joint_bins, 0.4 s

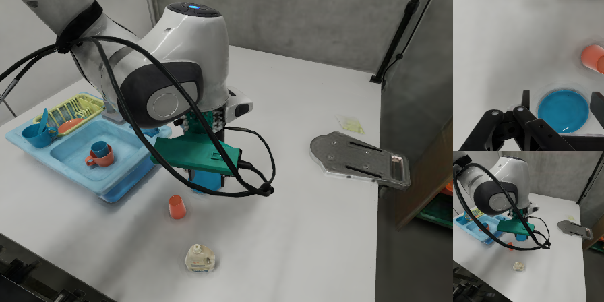R joints -13 30 -8 -126 8 155 -37, 515 -196 127, 0 0 -100, -20 98 0, 67. Camera 209 -367 568, 65 27 -71, 39 -92 1

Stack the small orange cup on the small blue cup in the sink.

140 124 131 105 131 148 139 194
